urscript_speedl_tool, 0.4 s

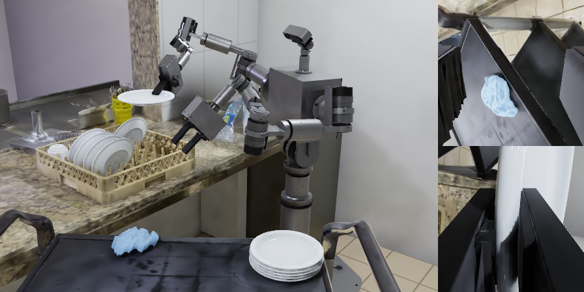R -234 461 1836, -36 40 -84, -16 -92 -37, 8. L -129 578 1595, -66 68 -32, 55 73 41, 49. Camera 844, 0 34 94, 100 0 0

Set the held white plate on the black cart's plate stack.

speedl(in_tool([0.000, 0.000, 0.000, 0.00, 0.00, 0.00]), a=5) # right
rq_move(255) # right
speedl(in_tool([0.241, -0.076, -0.201, 0.40, 0.79, 0.68]), a=5) # left
rq_move(79) # left
